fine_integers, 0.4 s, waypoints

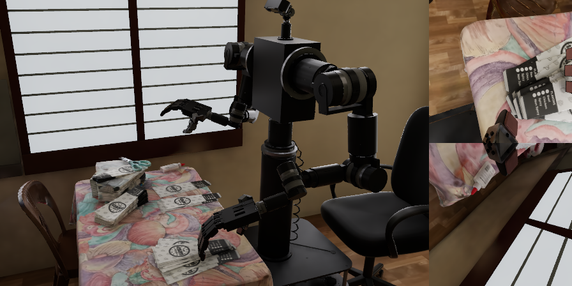R 353 -473 239, 93 1 -38, 1 -100 0, 117, tips -37 84 168, 68 210 227, 65 238 202, 65 258 170. L 403 405 60, 16 -81 -56, -72 -48 49, 117, tips -32 -92 163, 54 -217 211, 49 -243 186, 46 -261 153. Camera 947 1677 957, -32 -88 -34, -94 34 0
35257,-47258,23864,-26011,-40,-17500,11700,-3701,8432,16758,6789,21011,22669,6526,23818,20220,6542,25754,16995,40322,40488,5979,20867,-8024,6393,11716,-3228,-9213,16347,5366,-21675,21075,4852,-24338,18562,4602,-26061,15283

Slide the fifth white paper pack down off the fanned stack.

35256,-47258,23862,-26012,-41,-17499,11700,-3726,8453,16694,6781,21011,22669,6485,23810,20216,6478,25739,16988,40460,39902,5990,20784,-7972,6413,11693,-3216,-9220,16343,5339,-21662,21068,4834,-24333,18561,4597,-26061,15283
